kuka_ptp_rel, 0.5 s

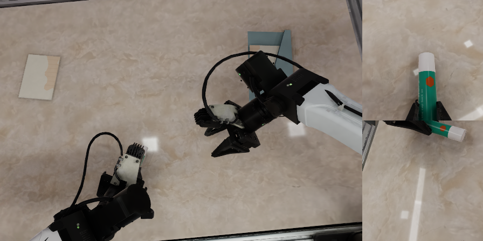R joints 32 113 80 -46 -53 -52, 264 -77 105, -33 73 -60, 93 14 -35, 52. L joints -64 93 42 -8 -27 -29, 222 116 44, 61 -22 -76, -43 -90 -8, 18. Camera 156 -6 752, 25 0 -97, -9 -100 -2

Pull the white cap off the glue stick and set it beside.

R: GRIP(51.5)
L: PTP_REL {A1 4.66, A2 0.63, A3 2.36, A4 3.55, A5 13.52, A6 20.58}
L: GRIP(3.2)
